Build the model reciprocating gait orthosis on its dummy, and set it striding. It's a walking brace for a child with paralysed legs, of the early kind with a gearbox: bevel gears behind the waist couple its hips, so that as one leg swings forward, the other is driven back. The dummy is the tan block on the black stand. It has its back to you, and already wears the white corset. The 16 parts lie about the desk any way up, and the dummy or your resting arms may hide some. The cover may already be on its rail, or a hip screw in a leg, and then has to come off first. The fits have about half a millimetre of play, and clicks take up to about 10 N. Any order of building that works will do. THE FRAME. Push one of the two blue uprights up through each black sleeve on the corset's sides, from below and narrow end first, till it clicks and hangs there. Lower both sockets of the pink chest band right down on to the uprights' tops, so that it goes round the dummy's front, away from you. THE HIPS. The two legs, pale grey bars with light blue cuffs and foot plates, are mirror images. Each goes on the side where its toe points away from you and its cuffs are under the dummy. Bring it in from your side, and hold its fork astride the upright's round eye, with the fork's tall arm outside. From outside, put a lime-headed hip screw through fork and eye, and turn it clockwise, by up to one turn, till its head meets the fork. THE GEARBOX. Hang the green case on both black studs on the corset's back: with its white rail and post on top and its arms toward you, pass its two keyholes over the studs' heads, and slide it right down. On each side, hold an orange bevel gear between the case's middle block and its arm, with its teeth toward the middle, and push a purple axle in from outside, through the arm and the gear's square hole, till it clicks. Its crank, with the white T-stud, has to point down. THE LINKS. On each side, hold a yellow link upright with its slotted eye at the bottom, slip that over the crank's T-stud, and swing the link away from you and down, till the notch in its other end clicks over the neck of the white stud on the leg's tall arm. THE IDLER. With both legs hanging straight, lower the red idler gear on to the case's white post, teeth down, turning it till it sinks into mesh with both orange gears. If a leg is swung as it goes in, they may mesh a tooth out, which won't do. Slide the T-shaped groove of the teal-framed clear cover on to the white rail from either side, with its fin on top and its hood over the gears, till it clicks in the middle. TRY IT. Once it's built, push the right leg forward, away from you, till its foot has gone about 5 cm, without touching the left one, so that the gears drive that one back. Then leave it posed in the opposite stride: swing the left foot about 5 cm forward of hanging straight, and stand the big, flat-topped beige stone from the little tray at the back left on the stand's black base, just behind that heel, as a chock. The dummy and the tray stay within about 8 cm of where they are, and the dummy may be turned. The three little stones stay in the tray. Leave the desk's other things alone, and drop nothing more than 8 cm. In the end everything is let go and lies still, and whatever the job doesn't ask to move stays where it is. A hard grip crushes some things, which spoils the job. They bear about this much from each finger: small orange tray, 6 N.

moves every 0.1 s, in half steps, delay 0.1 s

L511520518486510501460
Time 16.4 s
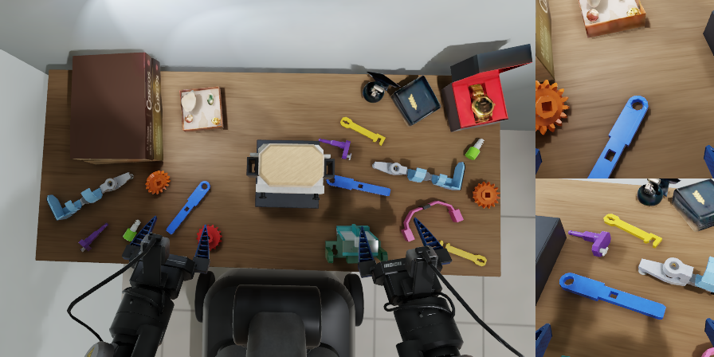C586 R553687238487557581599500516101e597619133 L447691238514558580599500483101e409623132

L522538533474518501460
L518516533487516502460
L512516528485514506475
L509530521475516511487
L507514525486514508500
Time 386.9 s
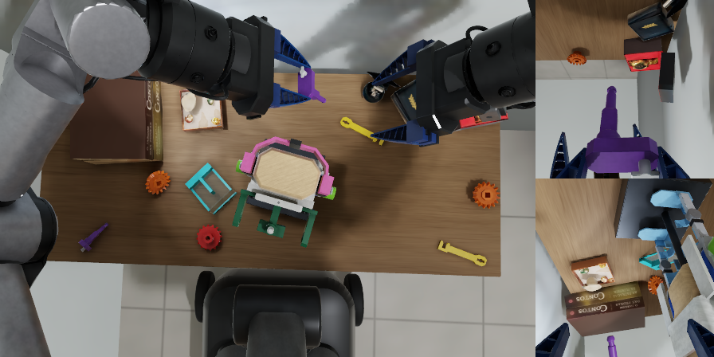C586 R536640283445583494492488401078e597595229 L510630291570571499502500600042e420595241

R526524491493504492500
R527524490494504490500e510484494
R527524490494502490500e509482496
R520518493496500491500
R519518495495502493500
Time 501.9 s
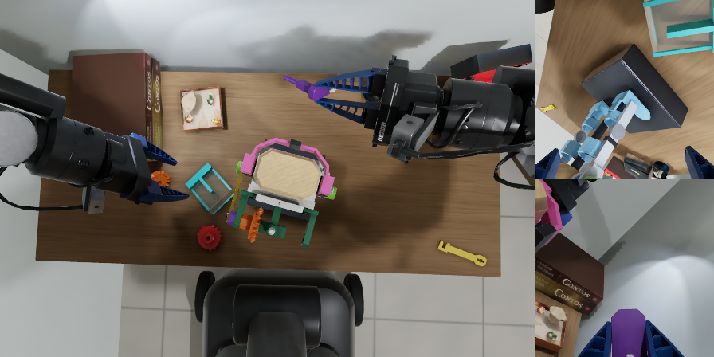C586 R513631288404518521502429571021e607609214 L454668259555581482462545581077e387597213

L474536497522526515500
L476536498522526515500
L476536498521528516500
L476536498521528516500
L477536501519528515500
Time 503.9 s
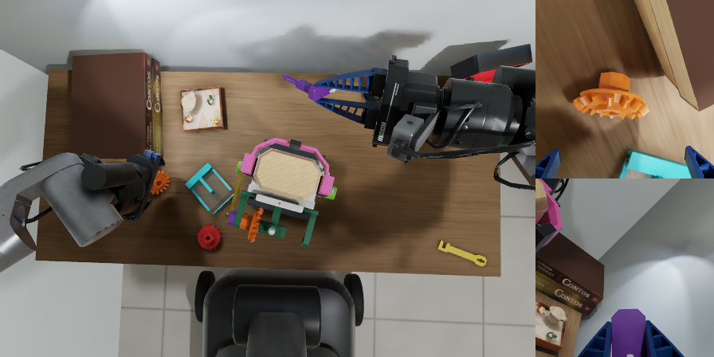C586 R513631288404518521502429571021e607609214 L433698259501599514538486591077e386602209

L492510493504508505500
L494510494504508505500
L491510495505508507500
L493510496505508507500
L494508494502506504500
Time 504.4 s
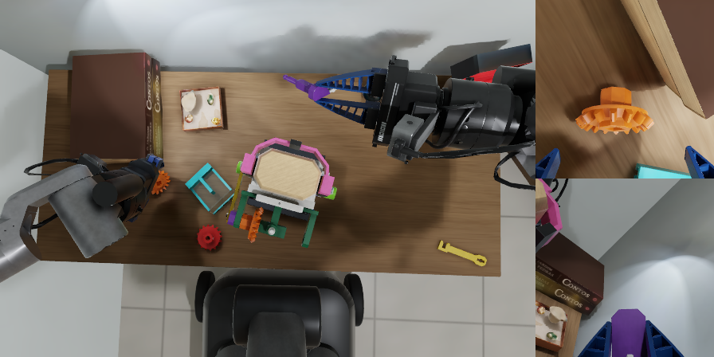C586 R513631288404518521502429571021e607609214 L431700259496598520546484588077e386602208

L498506495
hold
hold
hold
L497516501
L498528503
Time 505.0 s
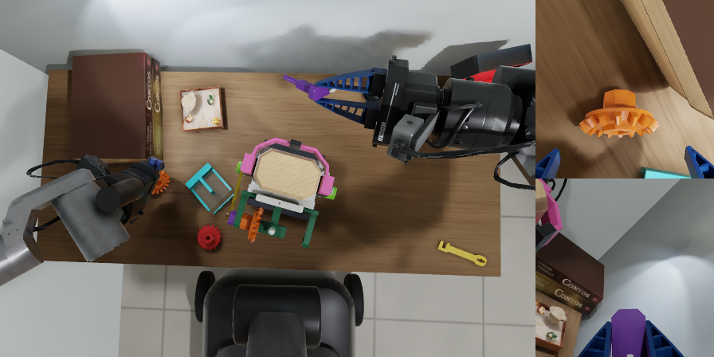C586 R513631288404518521502429571021e607609214 L431702259496598520547484587077e386603208

L499528502
L499522502
L499520502
L500518500
L502514501
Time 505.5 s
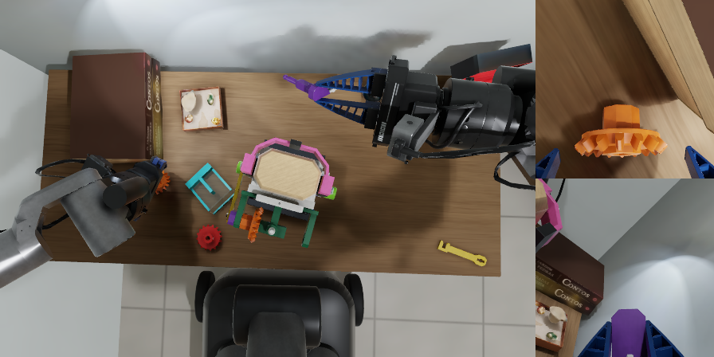C586 R513631288404518521502429571021e607609214 L430707259496598520547484587077e387607209

L502510501
L501508503
L499510502
L499512502
L500510500
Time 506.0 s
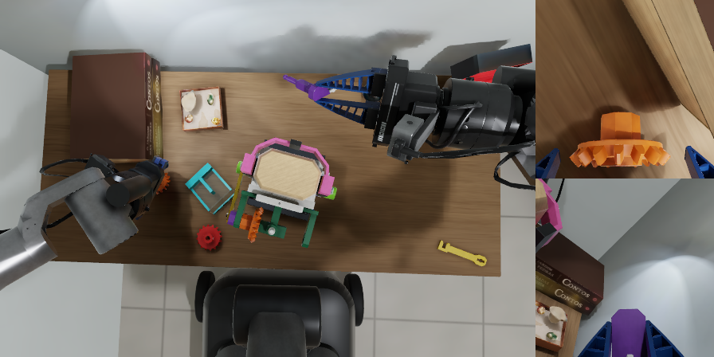C586 R513631288404518521502429571021e607609214 L430710260496598520547484587077e388608209

L500506500
hold
L500502500500500500468
L502500501500500500468
L502500501500500500481
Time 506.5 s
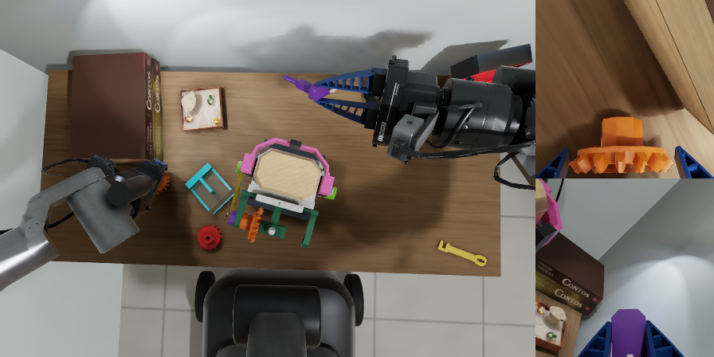C586 R513631288404518521502429571021e607609214 L430711260496598520546484587060e388608209

L500500500500500500486
L501500498500500500486
L500500500500500500486
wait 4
L500486500
L500472500
L498456503
L498448503
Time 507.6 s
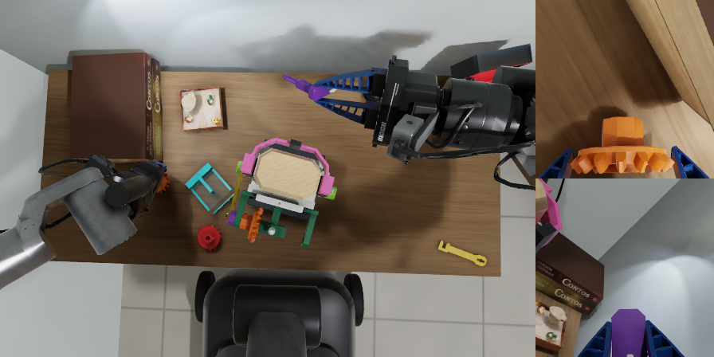C586 R513631288404518521502429571022e607609214 L430706259496598519547485587060e387607209

L500468504
L499490506
L497498501
hold
R507506492499498502490e501506494
R527520472493496508490e508518477
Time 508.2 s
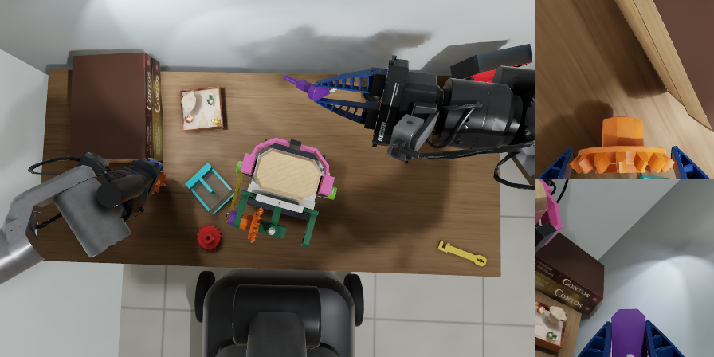C586 R513631288404518520501429571022e607610211 L430702260496598519547484587060e386604209

R555538448485496514490e515532453
R578548427481496521490e520538433
R595544414482498527490e519538421
R602536409486500529490e518534416
R598526416490504526490e516526419
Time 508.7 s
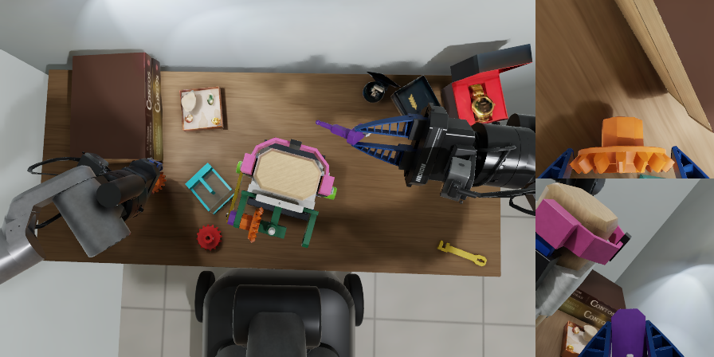C586 R532639269401500513511439578022e611617199 L430702260496598519547484587060e386603209

R581516431493506521490e511516432
R551508455495504513490e507508456
R522506482e504504481
R504502498
hold
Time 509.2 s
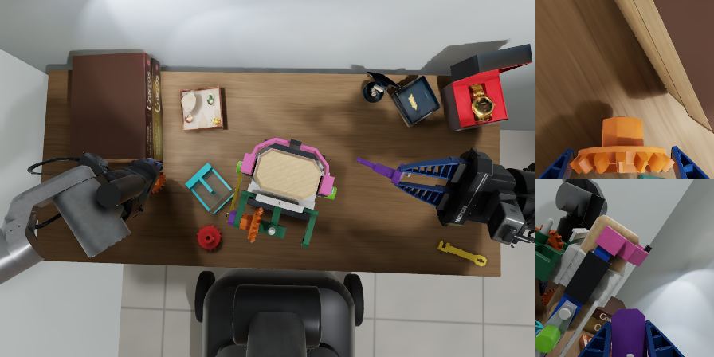C586 R544641259402490516518443580022e612622187 L430702260496598520547484587060e386603209

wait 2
R490512481492498509490e493516489
R467538433470494529490e472552464
R442558384447490553490e445584430
R430554359440488565490e425594409
R439534373447490562490e422578407
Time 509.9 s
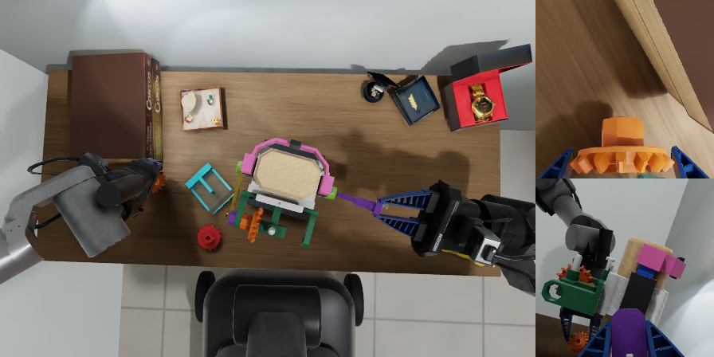C586 R534649239408463516526477594022e605631178 L430702260496598520547484587060e386603209

R461516418465496542490e442546432
R485506466486500517490e474518469
R497500494
hold
hold
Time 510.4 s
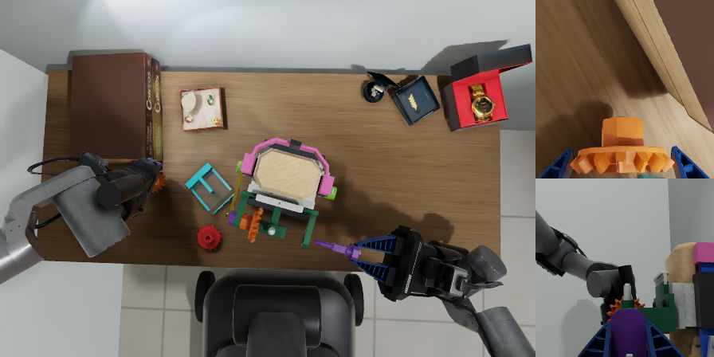C586 R529651229416450521526496596022e596640168 L430702260496598520547484587060e386603208

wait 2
L515498478490498490490
L531494458478496478490
L537492452473494475490
L535494451473492475490
L539494448474490476490
L541494445473488478490
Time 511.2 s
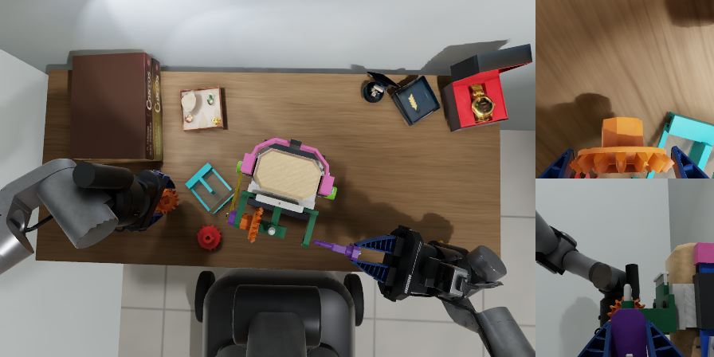C586 R529651229416450521526497596022e596640168 L440700246517598496539497592060e385602207

L526496466485494487490
L525496468485494487490
L539492451477490480490
L531496462482492487490
L530494464484492488490
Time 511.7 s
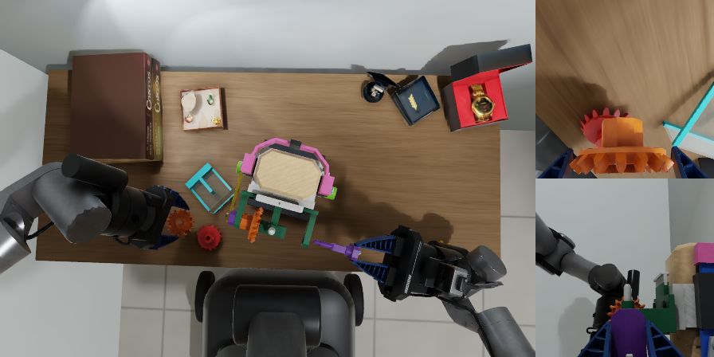C586 R529651229416450521526497596022e596640168 L448698235532593481533508594060e385603206

L543490453478488483490
L532494463483490486490e499520486
L534492464485490487490e500520484
L546486455479486484490
L537490463483490486490
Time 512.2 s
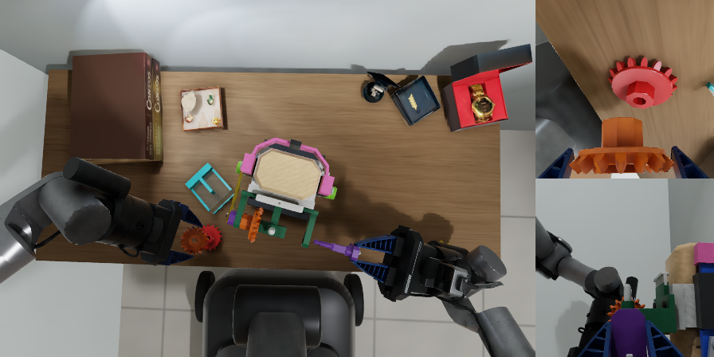C586 R529651229416450521526497596022e596640168 L458695225546583469524521595060e385607203

L537488468485488487490
L548482460480482482490
L537486468485488487490
L536486470485488487490
L550476464481482480490
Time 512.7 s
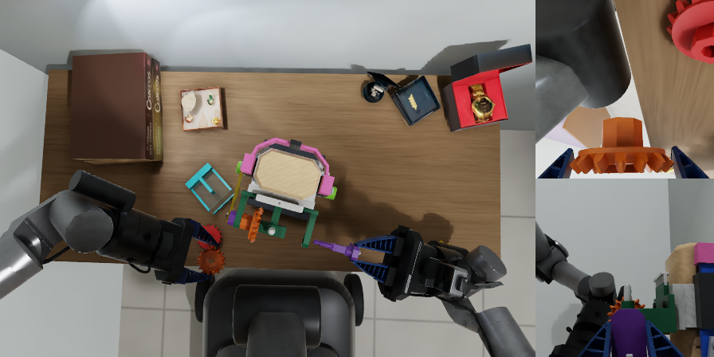C586 R529651229416450521526497596022e596640168 L467691217560572465516532593060e384610199

L535486471485488487490
L533484478485486487490
L547474474481478480490
L554468469479476476490
L552468474481476477490
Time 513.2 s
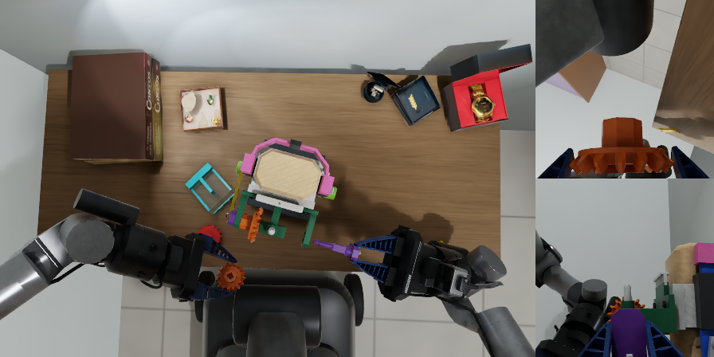C586 R529651229416450521526497596022e596640168 L479684210577554466507546589060e384613193

L549466482481476477490
L547464485482476476490
L545464493483474477490
L543464497483474477490
L537464503484474475490e514534446
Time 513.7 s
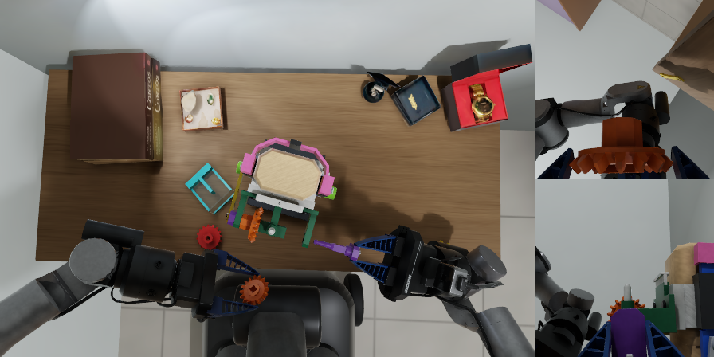C586 R529651229416450521526497596022e596640168 L491674207593531478499559581060e385619183

L535464506485474473490e518536444
L532464513485474473490
L527466518485474473490
L522468522486474472490
L521468524486474472490
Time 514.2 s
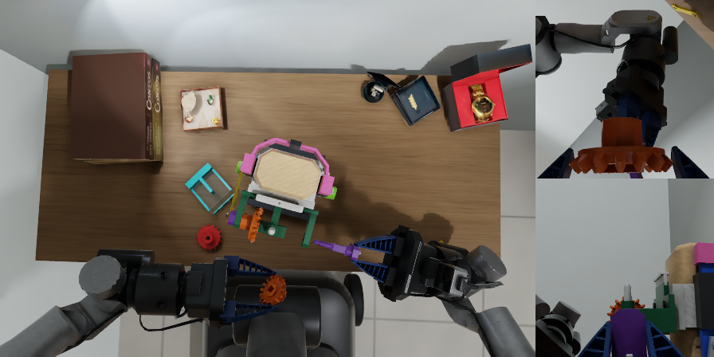C586 R529651229416450521526497596022e596640168 L498664211600505498498569572060e390627171

L517470526486476472490
L514470528486478472490
L510470531488478472490
L507470532489478471490
L502474533487478470490
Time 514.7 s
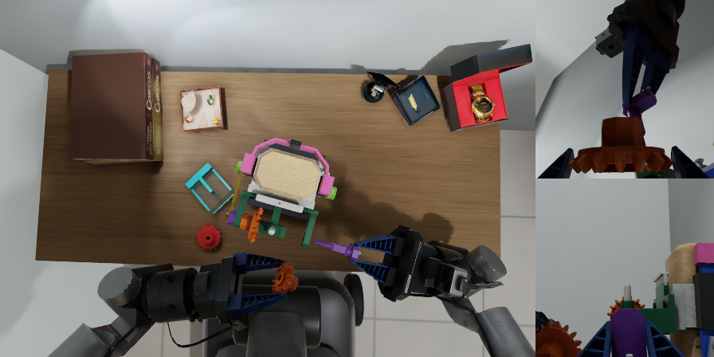C586 R529651229416450521526497596022e596640168 L502656219596480519503577564060e400636161

L499474534486480469490
L497474533487480467490
L497476533487482467490
L499488518492490482490
L500498504e517506487
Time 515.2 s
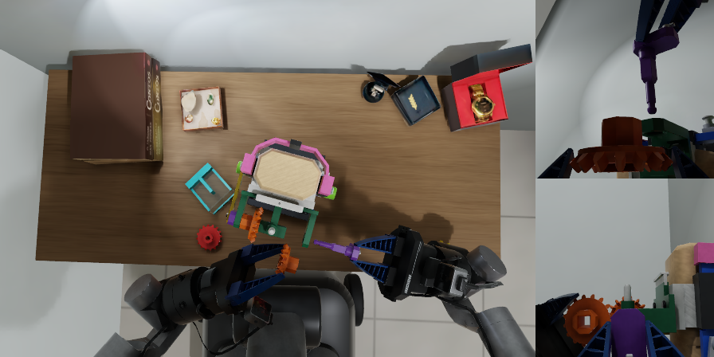C586 R529651229416450521526497596022e596640168 L501650226584459536515581556060e410642156

Le510502490
hold
hold
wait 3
L502502505
L503502511
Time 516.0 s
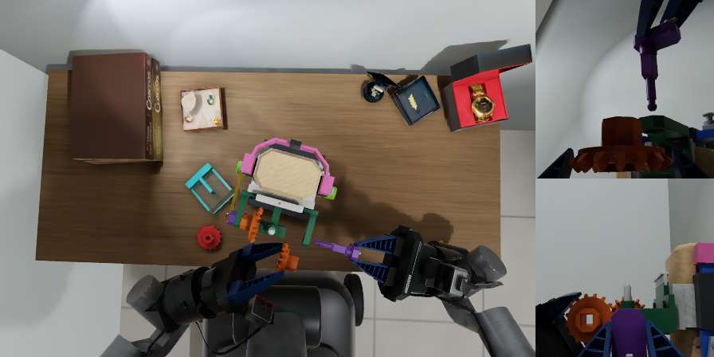C586 R529651229416450521526497596022e596640168 L501650227584459537515581556060e412643155

L504500514
L503500515498500499490
L501500514
L502498513e513506498
L502498513e514506496
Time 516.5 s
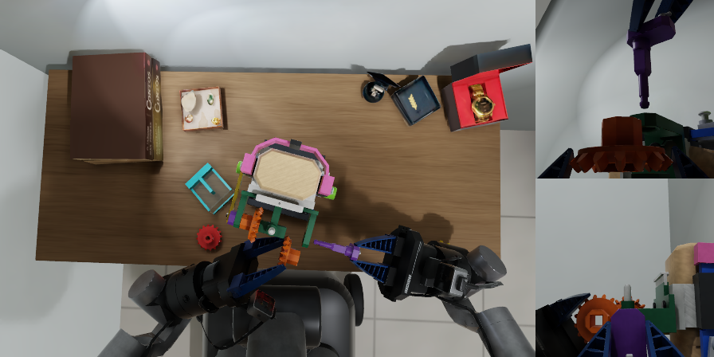C586 R529651229416450521526497596022e596640168 L502650230584459537516582555060e413644157

L502500513
L502500508
L501498507
L502500508
L502500508
